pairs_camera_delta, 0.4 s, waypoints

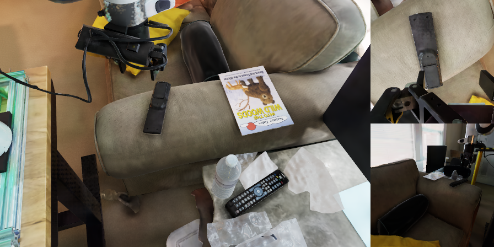R -112 -121 643, -2 52 85, -96 -24 12, 74. Camera 763, 0 -57 -82

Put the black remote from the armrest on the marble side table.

position x=+23 y=+20 z=+46 rotation rx=+1.0 ry=-3.8 rz=-6.8 grip=+1
